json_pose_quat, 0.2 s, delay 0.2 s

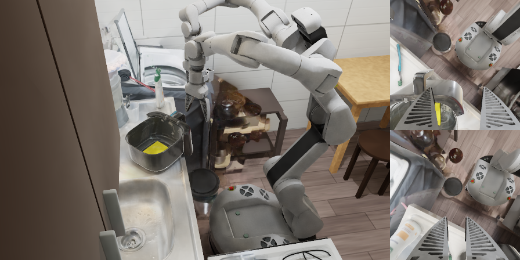R 382 -354 169, 0 0 -100, -42 91 0, 41. L 412 -92 197, 0 0 -100, -63 78 0, 110. Base. Head 0 30. Camera 666 1105 1102, -15 -76 -63, -98 20 0
{"right": {"position": [0.382, -0.354, 0.169], "rotation": [0.002, -0.213, 0.977, 0.002], "gripper": 0.041}, "left": {"position": [0.412, -0.092, 0.197], "rotation": [0.001, -0.334, 0.942, 0.001], "gripper": 0.110}, "base": [0.000, 0.000, 0.000], "head": [0.000, 0.524]}

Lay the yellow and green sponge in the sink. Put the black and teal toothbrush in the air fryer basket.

{"right": {"rotation": [0.002, -0.213, 0.977, 0.003], "gripper": 0.042}, "left": {"position": [0.412, -0.091, 0.197], "rotation": [0.001, -0.335, 0.942, 0.000]}, "base": [0.020, 0.003, 0.000]}
